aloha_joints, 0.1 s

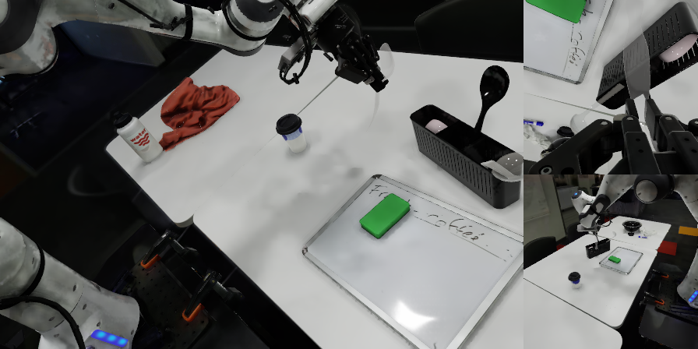R joints 22 45 -39 -91 -8 136 72, 705 -218 269, 5 -53 -85, 97 24 -9, 15. Camera 211 -624 681, 30 72 -63, 66 -63 -41
[0.378, 0.793, -0.678, -1.592, -0.140, 2.367, 1.262, 0.17]

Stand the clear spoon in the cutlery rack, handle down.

[0.341, 0.921, -0.724, -1.455, -0.170, 2.381, 1.321, 0.00]
